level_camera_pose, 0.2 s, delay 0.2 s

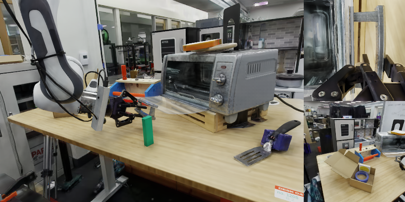R -53 236 665, 89 33 31, -30 94 -15, 26. Camera 296, -2 29 96, 100 7 0
R487559416589533531470594485026

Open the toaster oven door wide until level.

R486563415585544528460589480033
